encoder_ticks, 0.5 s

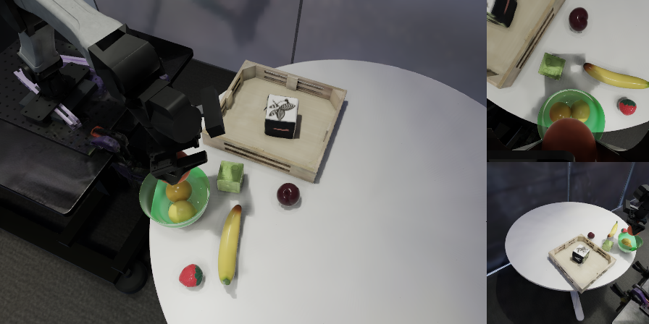R joints -16 124 113 -66 -10 -48, 429 -123 168, 26 12 -96, 55 -83 5, 66. Camera 708 -401 770, -21 48 -85, 92 40 0
1868,3464,3338,1293,1929,1498,66

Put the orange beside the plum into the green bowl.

1820,3500,3184,1407,1948,1384,26
